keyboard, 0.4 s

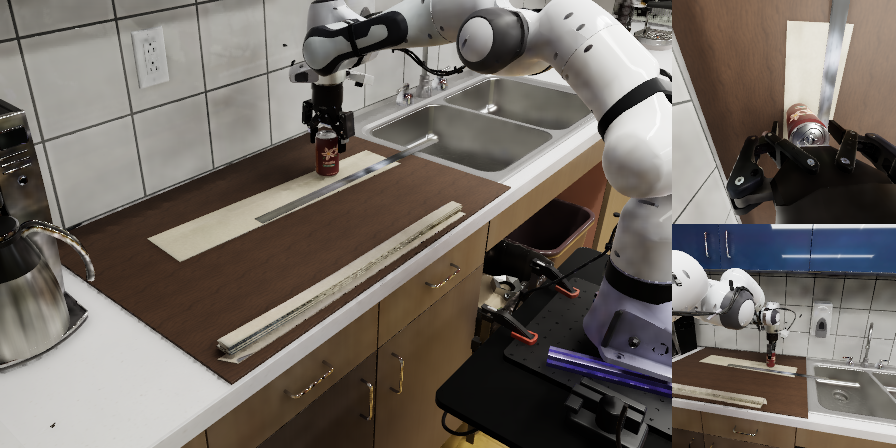R -20 616 1450, 0 100 0, 74 0 -68, 86. Camera 881, 0 50 87, 100 0 0

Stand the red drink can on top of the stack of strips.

> x40
